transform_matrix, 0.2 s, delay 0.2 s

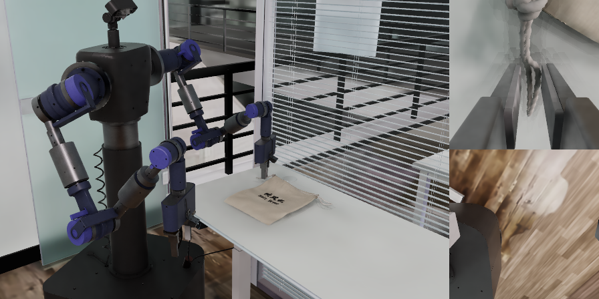R 423 -466 112, 1 2 -100, 1 -100 -1, 90. L 466 305 32, 0 0 -100, -12 -99 0, 13. Camera 977 -1620 878, -32 88 -34, 94 34 0
right matrix: 1.000 0.013 0.014 0.423 0.012 -1.000 0.015 -0.466 0.014 -0.015 -1.000 0.112; gripper: 0.090
left matrix: 0.993 -0.121 -0.001 0.466 -0.121 -0.993 0.000 0.305 -0.001 0.000 -1.000 0.032; gripper: 0.013

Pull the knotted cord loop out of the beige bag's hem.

right matrix: 1.000 0.011 0.014 0.423 0.011 -1.000 0.015 -0.466 0.014 -0.015 -1.000 0.112
left matrix: 0.947 -0.320 0.003 0.487 -0.320 -0.947 0.003 0.303 0.002 -0.003 -1.000 0.033; gripper: 0.000
